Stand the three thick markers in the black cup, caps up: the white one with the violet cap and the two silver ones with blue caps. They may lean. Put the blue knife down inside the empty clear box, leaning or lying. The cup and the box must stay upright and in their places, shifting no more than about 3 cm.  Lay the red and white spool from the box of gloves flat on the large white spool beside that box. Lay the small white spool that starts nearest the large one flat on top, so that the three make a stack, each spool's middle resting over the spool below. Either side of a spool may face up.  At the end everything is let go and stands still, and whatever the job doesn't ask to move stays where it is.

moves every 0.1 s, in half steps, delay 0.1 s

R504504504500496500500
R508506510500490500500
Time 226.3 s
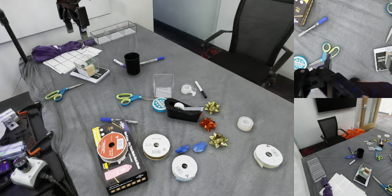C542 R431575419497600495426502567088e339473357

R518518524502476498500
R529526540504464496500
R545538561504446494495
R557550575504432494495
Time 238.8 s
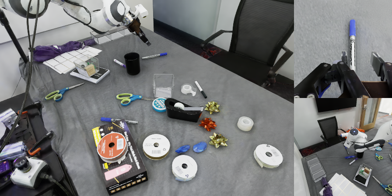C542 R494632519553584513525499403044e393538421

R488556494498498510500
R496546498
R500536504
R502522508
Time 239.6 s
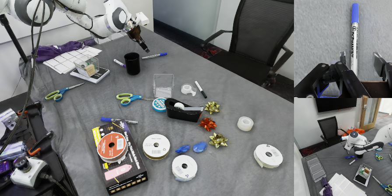C542 R491642517547587513527499404049e395544421

R498502502
hold
hold
hold
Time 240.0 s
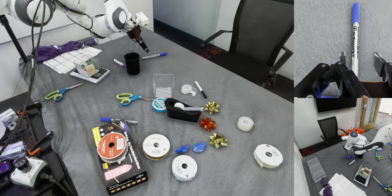C542 R491642518547587513527500404049e395545421

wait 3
R502506502
R504512502
R504514502
R504516502
R506518502
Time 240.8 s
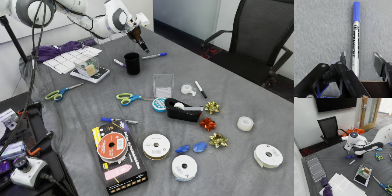C542 R491644518547587513527500404049e395546421

R506516502
R508516502
R508518502
R508516502
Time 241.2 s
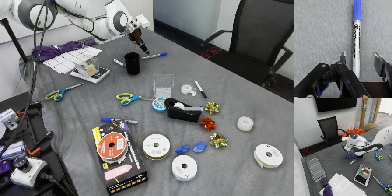C542 R492646518547587513527500404049e395549421

R508516502
R508516502500502498500
R506514502
R508516504
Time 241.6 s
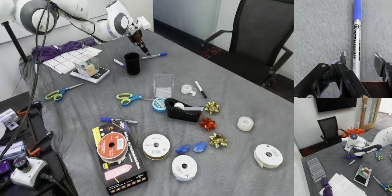C542 R492648518547587513527500404049e395551421

R508516504
R508514504
R510516504
R510516504
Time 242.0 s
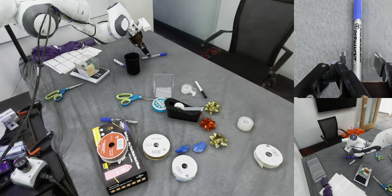C542 R493651518547587513527500404049e395555421

R510514504
R508516504
R508516506
R506514506
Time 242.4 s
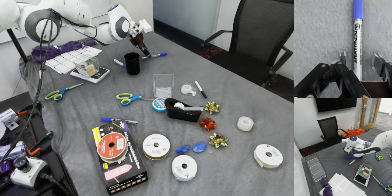C542 R494653518547587513526500404049e395559421

R506514506
R506516504
R504512504
R504514504
